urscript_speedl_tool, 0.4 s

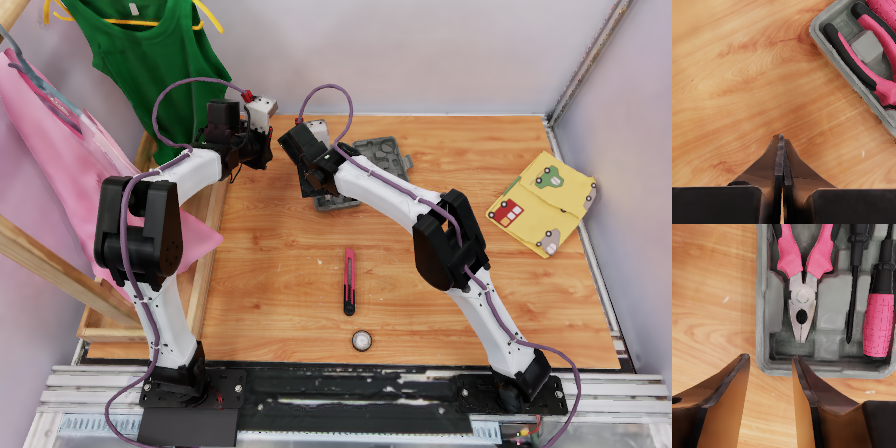R -57 772 558, -12 77 63, 98 -1 20, 30. L -175 747 638, 39 59 70, 88 -1 -48, 0. Camera 854, -2 86 51, 100 2 0

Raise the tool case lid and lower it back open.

speedl(in_tool([0.000, 0.002, 0.000, 0.00, 0.00, 0.00]), a=5) # right
rq_move(166) # right
speedl(in_tool([0.000, -0.001, 0.000, 0.00, 0.00, 0.00]), a=5) # left
rq_move(255) # left
